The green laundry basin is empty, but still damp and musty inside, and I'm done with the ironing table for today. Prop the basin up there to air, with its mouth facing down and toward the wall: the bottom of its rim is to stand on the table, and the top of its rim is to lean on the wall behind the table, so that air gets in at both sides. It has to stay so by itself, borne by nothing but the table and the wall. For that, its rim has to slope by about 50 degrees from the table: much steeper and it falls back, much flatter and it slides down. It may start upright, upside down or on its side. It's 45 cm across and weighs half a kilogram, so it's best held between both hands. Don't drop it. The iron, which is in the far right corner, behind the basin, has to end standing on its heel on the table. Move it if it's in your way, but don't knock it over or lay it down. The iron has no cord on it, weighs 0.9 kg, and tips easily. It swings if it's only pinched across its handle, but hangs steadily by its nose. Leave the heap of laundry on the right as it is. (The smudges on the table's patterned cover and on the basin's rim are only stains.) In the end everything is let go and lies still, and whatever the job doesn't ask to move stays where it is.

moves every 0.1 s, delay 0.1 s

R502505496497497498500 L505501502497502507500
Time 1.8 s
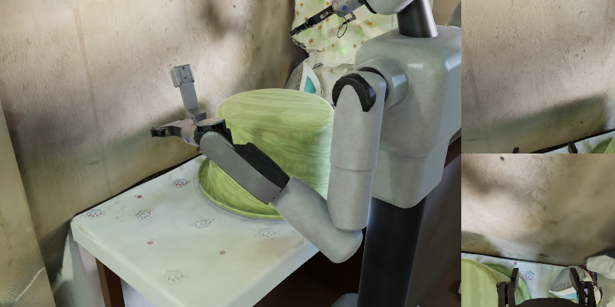C528 R548600628432557547558503581071e674559598 L456633533451527583586498551071e552658449

R504510493494494497500 L511503503493504514500
R506511493493494497500e507522506 L515506504491506515500
R506511494493494497500e506522507 L515506505492506515500
R504512494492495498500 L514505504492506516500
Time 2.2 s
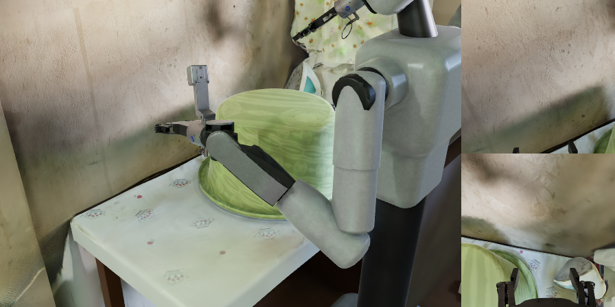C528 R550604624432563536551506586071e676563599 L460633534451525584587518546071e554656444

R504511494493495498500 L514506503493505516500
R505511494493495497500 L513506502493505516500
R505512495493495497500 L513507503493506516500
R505512495494496498500 L512506502494506517500
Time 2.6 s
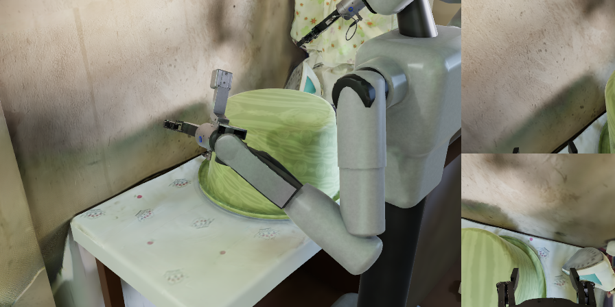C528 R552608621432569524544513589071e677567600 L464634535451521585582543536071e558654437

R505512495494496498500 L512507502494506516500
R504512495494496498500 L510508501494506515500
R504511496494497498500 L509507500495506516500
R504511495495497498500 L508507500495506516500
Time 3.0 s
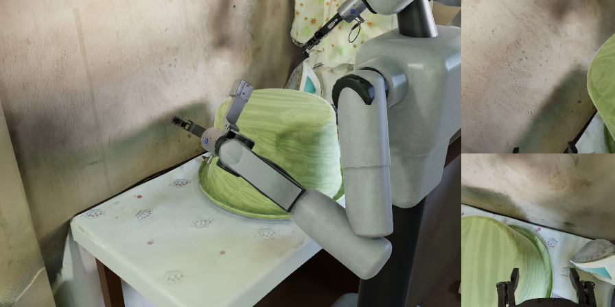C528 R554613618433573513538520590071e678570601 L469635536454515588569568525071e560650430

R504511495495497499500 L508507500495506516500
R504511495495498499500e502510502 L508506499495506517500
R504510495495498499500 L508506499495506516500
R504508495495497499500 L507506499495507515500
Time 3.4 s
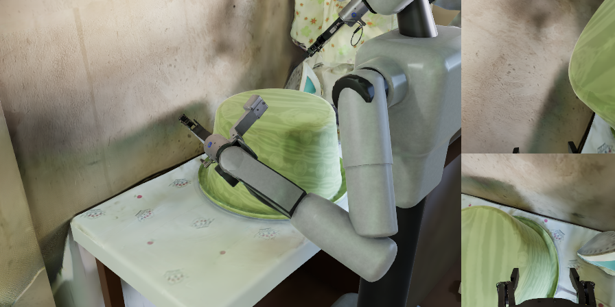C528 R555617616434575506536524590071e679573601 L472636536458511590554583515071e560648426

R504508495495498499500 L507505499495508516500
R503508495495498500500 L505504499495507516500
R503509493495497500500 L505503498495507516500
R504509494495498499500 L505502498495508515500
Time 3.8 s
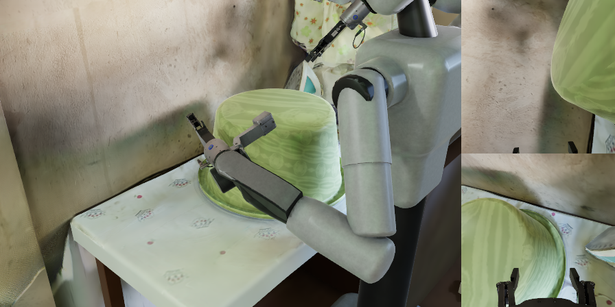C528 R556619613434575498532530590071e679575601 L475637536466508594534594505071e558646423

R504509494495498499500 L505502498495509515500
R504509493495498499500 L505501499495509516500
R505509493495498499500 L504500499495509516500
R504508492494498500500 L504499499495510515500
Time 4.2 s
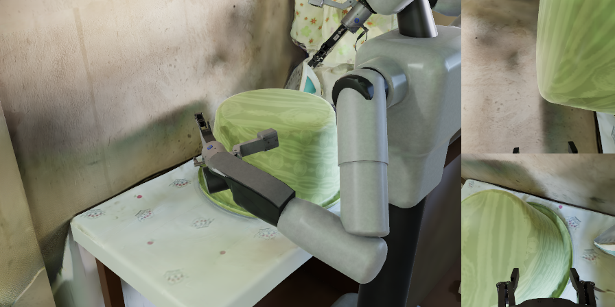C528 R558623610435576491529535589071e680577601 L478638536477508597512599494071e553644421

R504508492494498500500e502500499 L504498499495510514500
R504508492495498499500e501497499 L505498500496510514500
R504506494496498499500 L505498500496511515500
R504506492495497499500 L505498500496511514500
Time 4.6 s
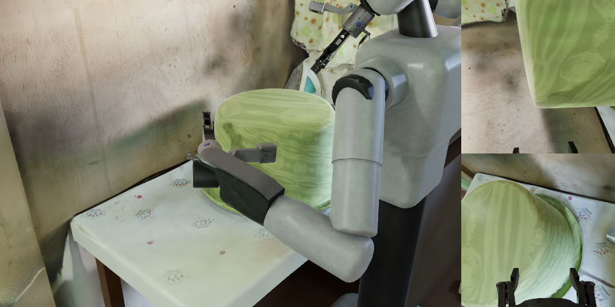C528 R559625607436575483526542587071e680578601 L481638536490511599489599488071e546642420

R504508491495497499500 L504496500496511514500
R504508491495497499500 L505496500495512514500e473482492
R505508491494498499500 L505496501496512514500e470476489
R505508491494498499500 L507500501495513513500
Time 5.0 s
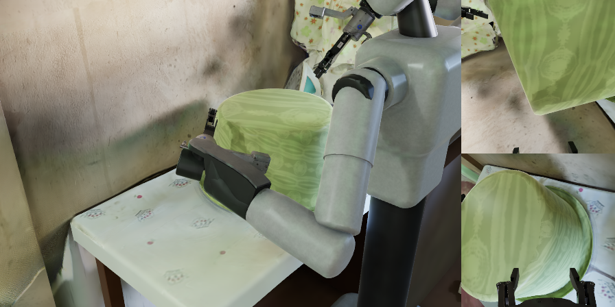C528 R561628603438574475523548585071e680579601 L483636536503516599467593486071e538638419

R504508490494497499500e499494500 L508500501495513513500
R504508491494497498500e498491500 L507497501496513513500e471473494
R505507492495497498500 L507496502496513512500e468464491
R505507491495497499500 L507500501494514513500
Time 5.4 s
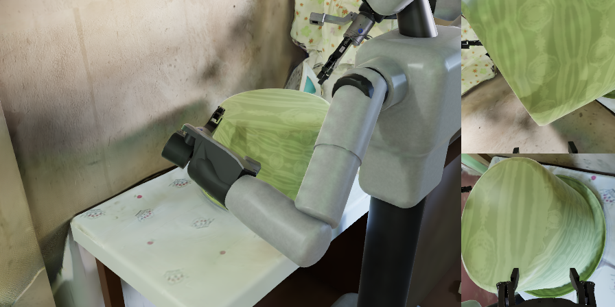C528 R563631598441572465519555581071e680577601 L487635536520525595446583489071e525627417

R504506490495497499500 L507499501496514513500
R504506491495497499500e497488500 L506497501497513511500e472461498
R504506493496498498500e496485500 L505498501497510509500e474457497
R504505496497499498500 L504501500496509508500
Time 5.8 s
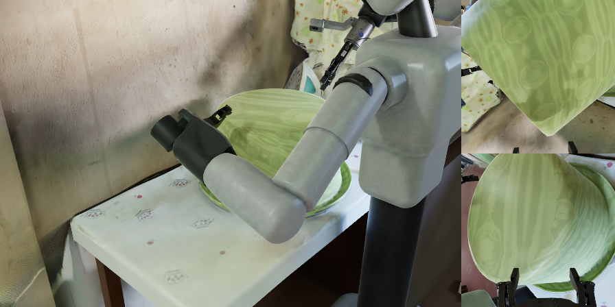C528 R565633594443571458517560578071e679576601 L490634537532533589432573497071e515615416

R502503495497498499500 L504501500497508507500
R503505495497498499500 L503498501498508507500
R503504495497498499500 L504497501498508507500e487483506
R502503496497499499500e496487500 L502497501498506505500e490486505
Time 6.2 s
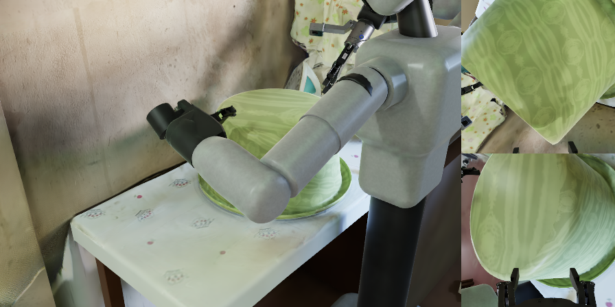C528 R565634591445569453516563576071e678574602 L492634537538539584426567502071e510608417

R501502498e496487499 L500499500499503503500
R501502501
hold
hold
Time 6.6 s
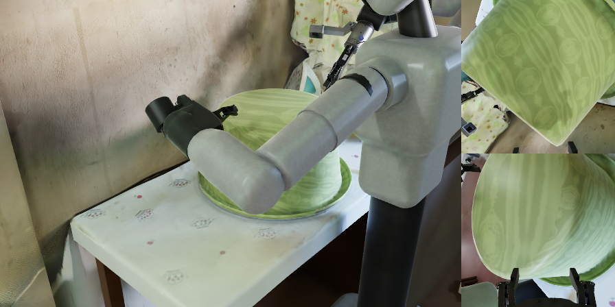C528 R566635591446569452516565575071e676570602 L492634537540541582424564505071e508606419

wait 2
R495508496 L506508505
R491515492 L511514509
R495512492 L511511506
R496511493 L510509505
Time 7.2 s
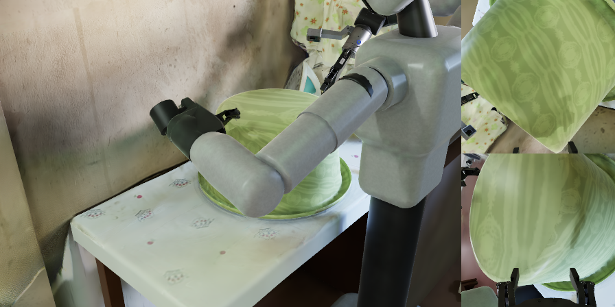C528 R563638589446569452516565574071e674568603 L495637539540542582423564505071e508607419

R493511494 L510511506
R495511493 L510511506e500501501
R495506493500499500500e497507505 L510506505e499499501
R494502493e499510504 L509502503500501499500
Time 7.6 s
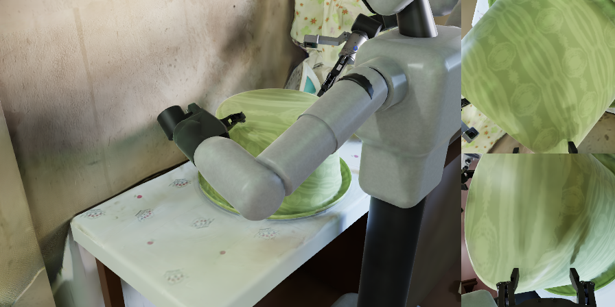C528 R561642587446569452516564575071e671567604 L498641542540542582423564504071e508609419

R494500493499500502500 L508500503
R495499494498500502500 L507500502501501499500
R494497495 L509499502501502498500
R494496494498500502500 L512498502501503498500
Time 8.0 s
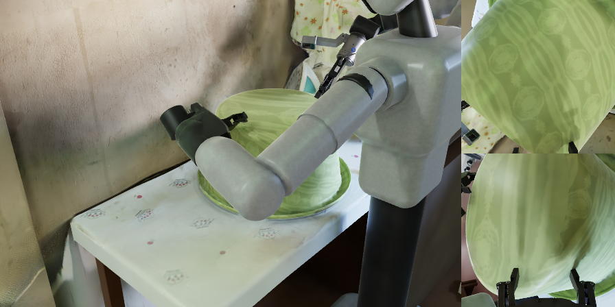C528 R559642586444568452515565574071e671570605 L498641542539541582423564505071e508609420

R494496493e501507502 L514498502501503497500
R496496493e502508501 L514498502501503497500
R497496492498499502500 L515498501501503496500e499498500
R497496492 L515497501501503496500e500498500
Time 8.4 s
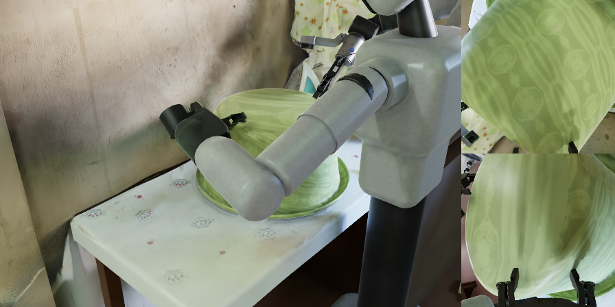C528 R558642586444568452515565574071e670571606 L497641543539542582422563504071e508609420

R498496492 L515498501501503496500
R498496492 L515498501501503496500
R498495492 L515498501501503496500
R498495492 L515498501501503496500
R498496492 L515497501501503496500
R497484488500498503500 L516487495504502498500
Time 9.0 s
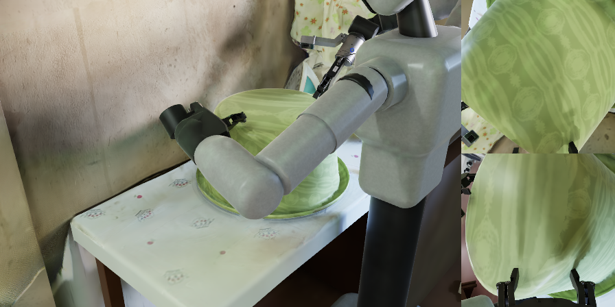C528 R558642586444568452515565574071e671571606 L497641543539542582422563504071e508606418

R496472484502497504500 L517476488506501499500
R494460480505495507500 L520472487507502501500
R494470485503496506500 L517484487503501501500
R493466483503495507500 L517476483507498500500e538550483
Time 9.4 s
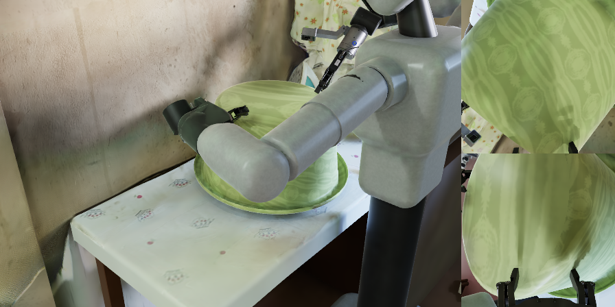C528 R558634584444570455511560579071e673571604 L499634538535539585420560506071e514602413

R495459479507493509500 L519465479513497503500e551554482
R495452478511491511500 L521460476517495505500
R496455478512491511500 L523466477517495505500
R497460480513491511500 L525471479516496506500
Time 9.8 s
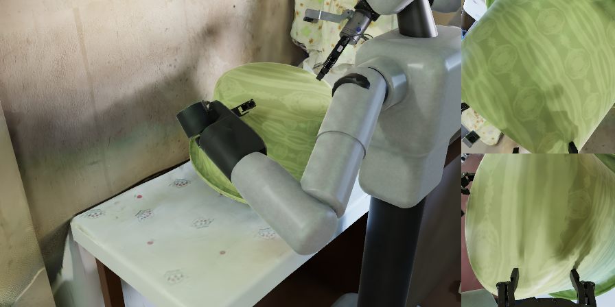C528 R557620579441570461498547588071e676571602 L502623529523526594414551507071e534620408

R499465481513490511500 L525476482516496506500
R499469483512490511500 L525480484516496506500
R499473483511490510500 L525486487516496507500
R500476484511490510500 L524489489515496507500e554504501
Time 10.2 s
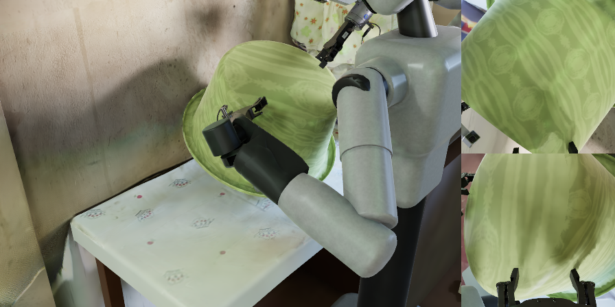C528 R556610577436570469484527595071e679572601 L507617521511509599408538507071e557627407

R500480485511489509500 L523493493515496506500e550501504
R499484486511489509500 L522496495515496507500
R498488489512490509500 L521501498515496507500
R498491490512490509500 L519503501515497507500
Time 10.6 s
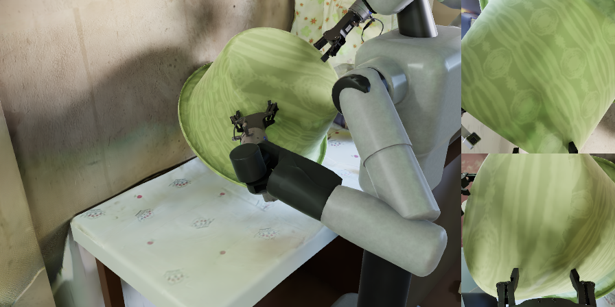C528 R556604577431568474473508596071e680574600 L511617518502493600404527504071e574629409

R495496493512490509500 L515507505516497506500
R494500493510490508500 L510510507515496506500
R497502491505492504500 L508505507510498504500e506505507
R498505491502494502500 L506503507507500502500e496502500
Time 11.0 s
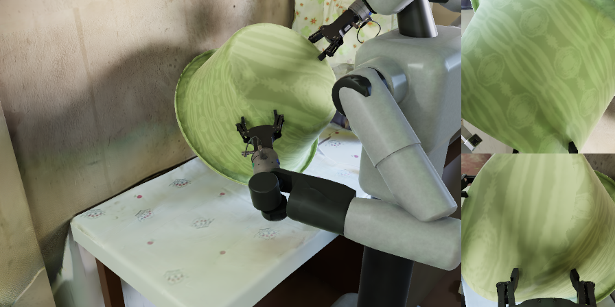C528 R553602579426564480464487592071e680576600 L514622519495476597401516499071e584633416

R497507491502495502500 L506504507506501502500
R497508492501495501500 L506504507505501502500
R498507491501495501500 L505501506505501503500
R499506491501495501500 L506500506505502503500e491501497
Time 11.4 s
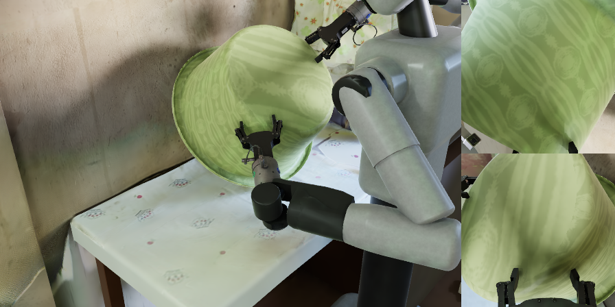C528 R551604581424562481461481590071e680576600 L513626521493470595401514497071e583634416

R499506490501496501500 L506500506504502502500e489500495
R499507490500496500500e499494499 L506502506503502502500
R498506490500495500500e499494499 L506501505503501502500
R500503490500496500500 L507496505503502502500
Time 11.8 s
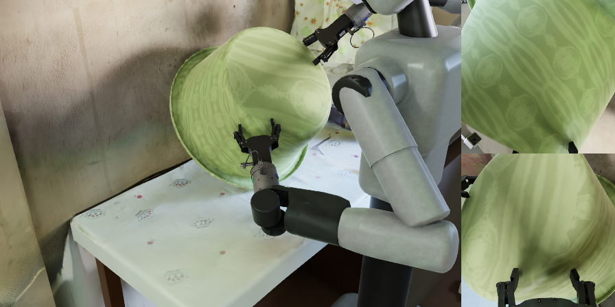C528 R549606581424562481460478589071e680575601 L512628522492467594401512496071e581635416

R502502489499497500500 L508494504503503501500e496499498
R502502488499497500500 L508494503502503501500e496498497
R502502487499497500500 L509495503501503501500
R502502487499497500500 L509495503501503501500
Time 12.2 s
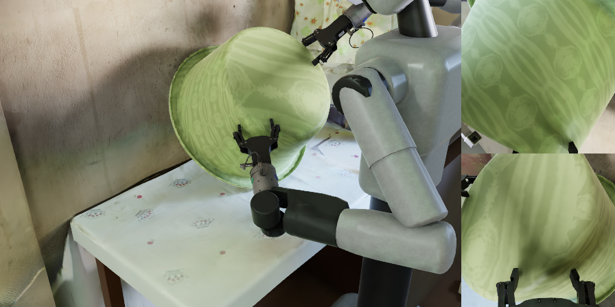C528 R549606582423562482460477589071e680575601 L511629522492465593401512496071e580636416

R502502488499497500500 L508494503501503501500
R502502488499496499500 L508494503501503501500
R502502488499496499500 L509494503501503501500
R502501487499497500500 L508494503501502502500
R502501487498497500500 L508494503501502502500
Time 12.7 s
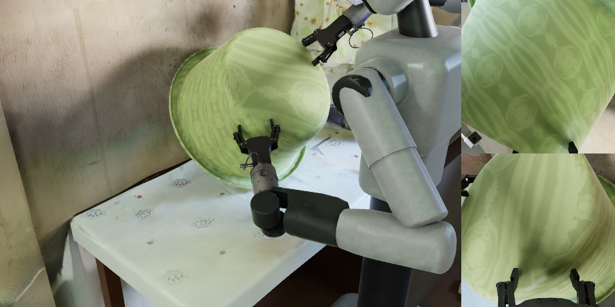C528 R549606582424562482460477589071e680575601 L511629522492466594401512496071e580635416

R502501487498497500500 L508493503502503501500
R502501488498497500500 L508493503502503501500
R502501488499497500500 L509493503502503501500
R502501488499497500500 L509494503502503501500
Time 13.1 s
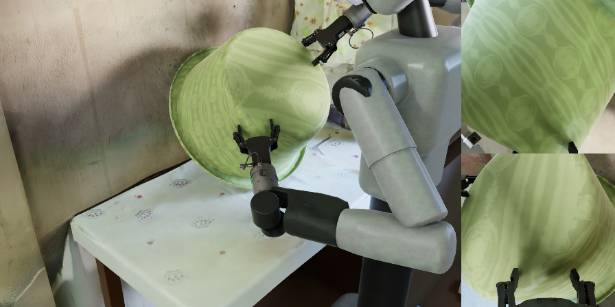C528 R549606582423562482460477589071e680576601 L511629522492466594401512496071e580636416

R502501488499497499500 L509494503501503501500
R503503490499496501500 L510495504502502503500
R504505492499495502500 L511496505502501504500
R503506491499495502500 L511495505502501503500
R503506491499495502500 L510496505502501503500e498497497
R504507492499495502500 L511496505502500504500e496497495
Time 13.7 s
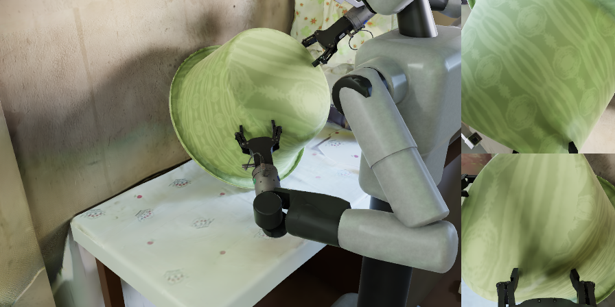C528 R550607583422559481459474587071e681580600 L513629523491464593401508494071e581636417

R504507491498495502500 L511498505502501504500
R503506491498495502500 L511498505502501503500
R503506492498495502500 L510498506502501503500
R503506491498496502500 L510498506501501503500e495498496
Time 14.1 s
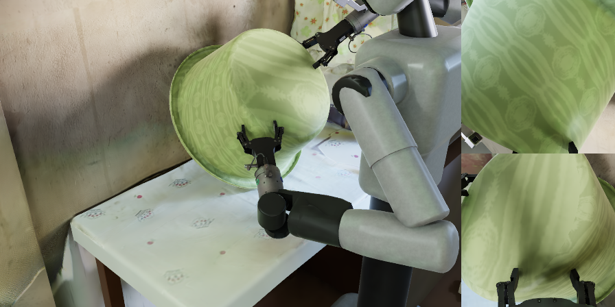C528 R550609585420556479458472586071e682585600 L514630524491463592400504492071e581635416

R500500500500500500500 L500500500500500500500
R500500500500500500500 L500500500500500500500
R501500500
hold
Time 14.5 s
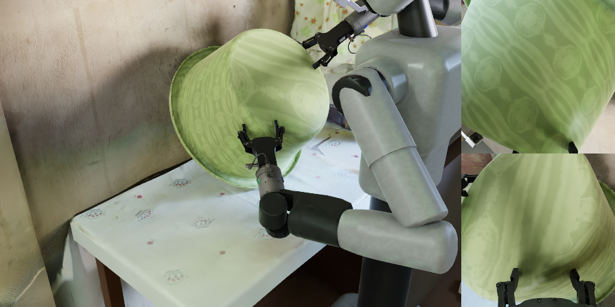C528 R550609586420556479458472586071e683587600 L514630524491462592400503492071e580634415

hold
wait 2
R505497503 L499500494
R510494506 L498500487
R516487509 L498501477
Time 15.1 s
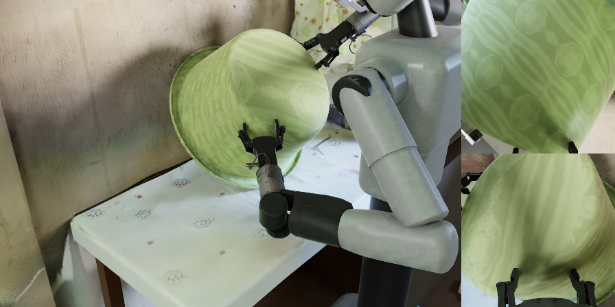C528 R552609586421557478456472586071e683590599 L514629523491461592400503492071e580634414

R519483509 L500501473e502479484
R514484507 L500502479e500481486
R511486506 L501504484
R511489505 L501503485
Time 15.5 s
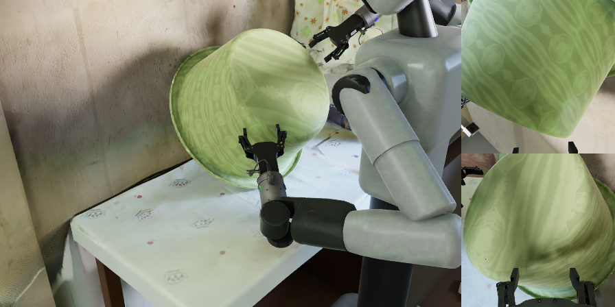C528 R559605588421557478456473586071e685600597 L515628514491461592400503492071e581628410

R510489505 L500503486
R508491505 L500502488
R506492505 L500502490e496489492
R506494504 L499502491e494488491
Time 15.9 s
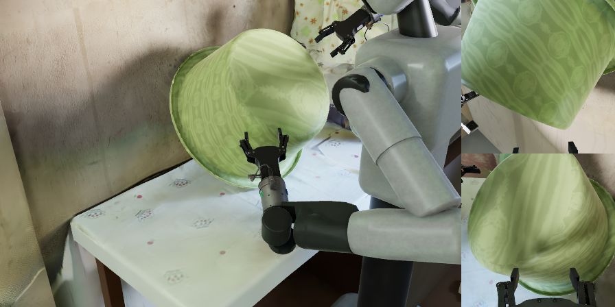C528 R563601589420556478457472586071e685604595 L515628509491461592400503491071e582624408

R506494504 L500503493
R506494503 L500503493
R505495504 L500502492
R503497503 L499502494e494491493
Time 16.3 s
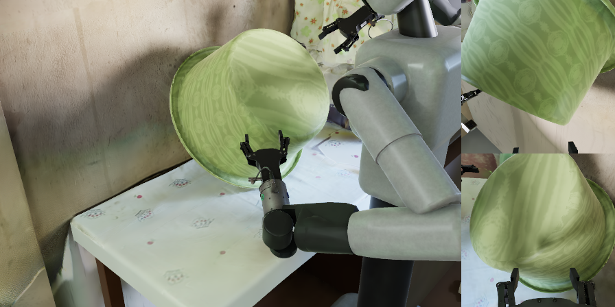C528 R565600590420556478457472586071e685606595 L516629507491461592400503492071e581622406

R501498502 L499502497e494492494
R500499502 L500502499
hold
hold
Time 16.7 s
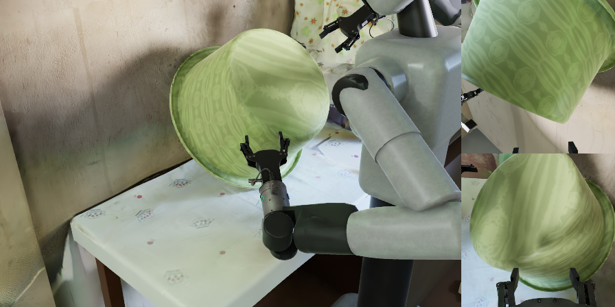C528 R566599590420556478457472586071e685606595 L515629506491462592400503491071e580620405

hold
hold
hold
hold
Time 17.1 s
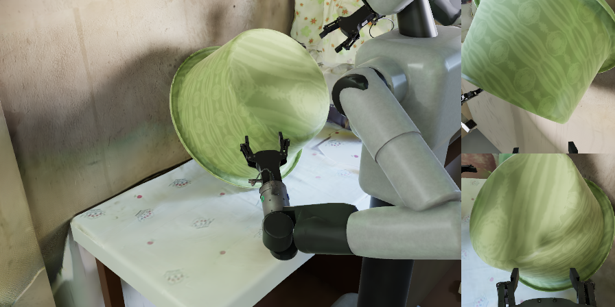C528 R566599590420556478457472586071e685606595 L515629506491462592400503492071e580620405

hold
hold
hold
hold
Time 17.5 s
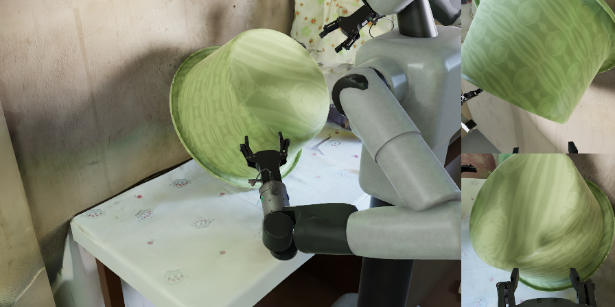C528 R566599590420556478457472586071e685606595 L515629506491462592400503491071e580620405

hold
hold
hold
hold
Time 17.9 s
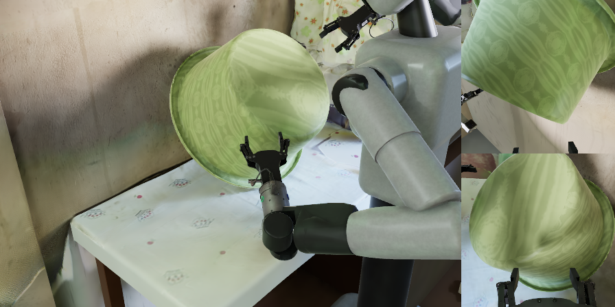C528 R566599590420556478457472586071e685606595 L515629506491462592400503491071e580620405

done
